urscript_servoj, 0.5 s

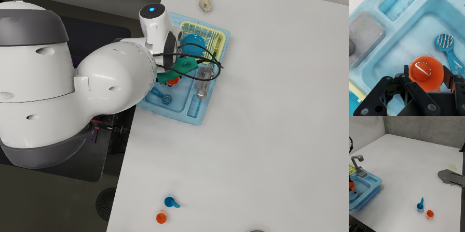R joints -26 36 44 -143 -93 136 -24, 387 125 97, 21 -30 -93, -82 -58 0, 58. Camera 434 -72 1053, -1 6 -100, 98 20 0
servoj([-0.4584, 0.6312, 0.7629, -2.5038, -1.6318, 2.3806, -0.4261])
rq_move(86)

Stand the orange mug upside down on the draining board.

servoj([-0.4323, 0.3335, 1.0760, -2.5350, -1.0717, 2.3387, -0.5936])
rq_move(203)
